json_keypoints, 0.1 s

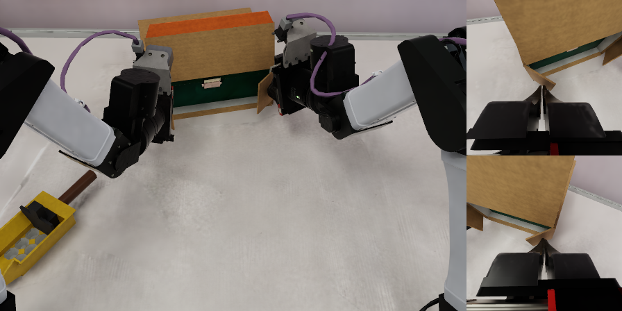R 498 -77 67, 79 51 -33, 55 -84 1, 0. L 440 124 50, 92 -14 -38, -15 -99 -1, 0. Camera -246 -5 699, 67 0 -74, 1 -100 1
{"right": {"points": [403.2, -138.3, 106.2, 492.6, -68.2, 66.5, 503.6, -84.9, 66.8]}, "left": {"points": [329.9, 140.8, 95.1, 438.3, 114.6, 49.5, 441.3, 134.4, 49.8]}}

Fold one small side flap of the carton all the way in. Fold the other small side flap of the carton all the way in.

{"right": {"points": [405.6, -119.1, 101.8, 496.0, -46.0, 70.4, 507.2, -62.6, 70.1]}, "left": {"points": [350.4, 126.1, 100.4, 463.0, 98.0, 68.2, 466.2, 117.8, 68.4]}}
